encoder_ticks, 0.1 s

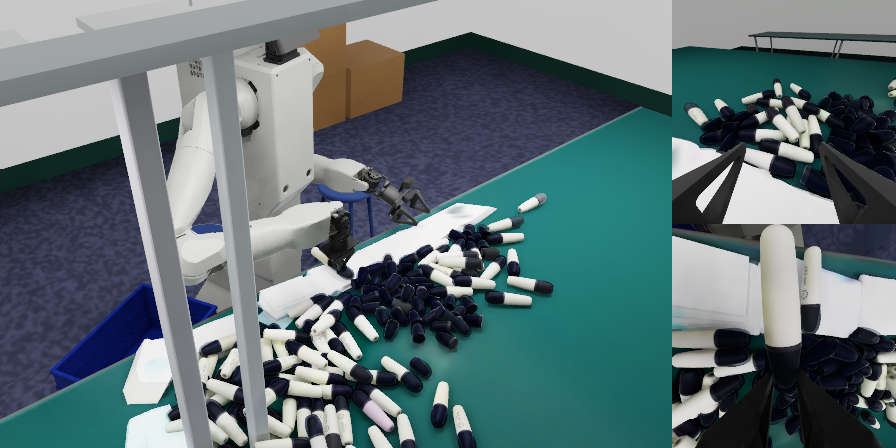R joints -39 -52 71 122 31 11 78, 359 -83 125, -7 20 -98, 24 95 17, 24. L joints -30 3 3 -126 3 25 0, 453 250 156, 94 2 -33, 2 -100 -1, 89. Camera 1203 -1325 1304, -47 68 -56, 82 57 0
1600,1457,2851,3440,2402,2168,2933,24,1708,2083,2078,616,2084,2337,2048,89

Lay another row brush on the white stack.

1616,1470,2867,3451,2427,2154,2920,13,1708,2083,2078,616,2084,2337,2048,89
